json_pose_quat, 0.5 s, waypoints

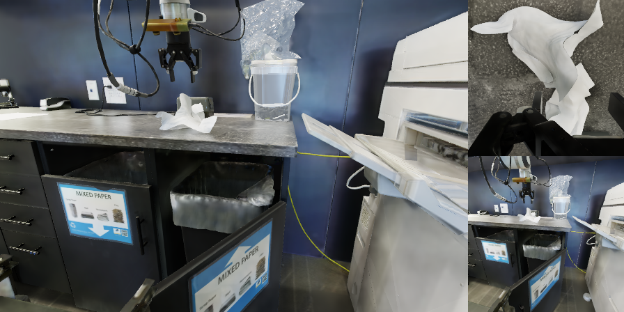R 794 116 168, 16 4 -99, 0 100 4, 72. Camera 35 -243 161, 93 22 -30, 23 -97 0
{"arm": {"position": [0.794, 0.116, 0.168], "rotation": [0.079, 0.000, 0.997, 0.018], "gripper": 0.072}}

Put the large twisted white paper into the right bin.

{"arm": {"position": [0.799, 0.113, 0.162], "rotation": [0.067, 0.002, 0.998, 0.000]}}
